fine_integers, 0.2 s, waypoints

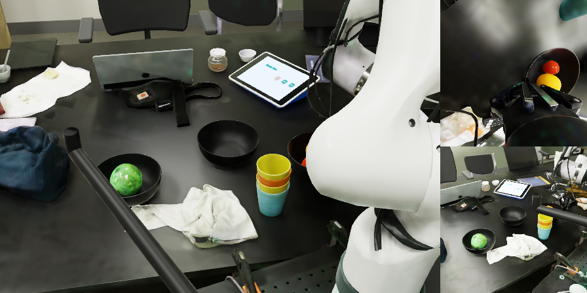R 458 -276 62, 13 14 -98, 68 70 19, 3. Camera -334 364 824, 75 -26 -60, -32 -95 1
45796,-27581,6215,11501,28387,2789,350

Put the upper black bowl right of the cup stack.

45905,-27658,6339,11507,28316,2825,0
